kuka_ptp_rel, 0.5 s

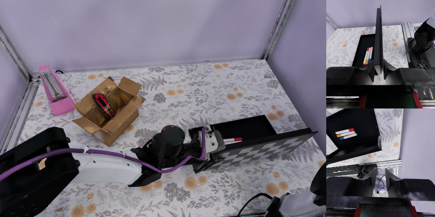R joints -44 80 90 -87 -8 -36, 169 -466 242, 26 -5 -96, -14 -99 2, 29. L joints -65 109 55 41 17 10, 187 -185 133, 13 -97 -20, -99 -11 -12, 21. Camera -105 -3 718, 63 -5 -77, -9 -100 -1

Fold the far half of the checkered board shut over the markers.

R: GRIP(29.9)
L: PTP_REL {A1 8.19, A2 5.58, A3 7.88, A4 -3.44, A5 12.39, A6 -16.53}
L: GRIP(8.6)
